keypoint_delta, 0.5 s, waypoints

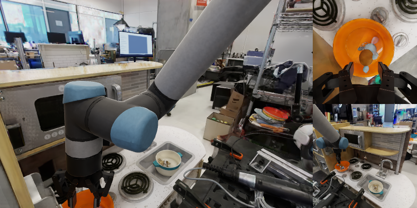R -164 379 268, -9 99 -9, 99 9 8, 47. Camera 572, 2 37 93, 100 -5 0

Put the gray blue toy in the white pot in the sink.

R500524496489499496519501512
